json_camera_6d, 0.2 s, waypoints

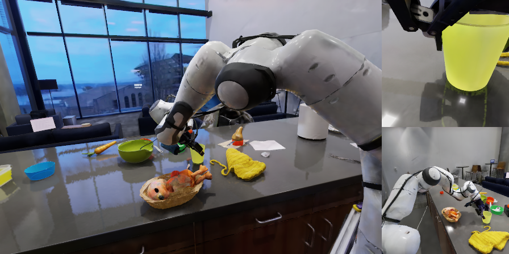R 37 130 952, 56 64 53, 55 19 -81, 74. Camera 424, -6 -97 -26
{"arm": {"position": [0.037, 0.130, 0.952], "rotation": [0.620, -0.744, 0.249, 0.550, 0.186, -0.814], "gripper": 0.074}}

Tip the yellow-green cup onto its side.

{"arm": {"position": [0.038, 0.132, 0.946], "rotation": [0.645, -0.713, 0.275, 0.552, 0.187, -0.813], "gripper": 0.034}}
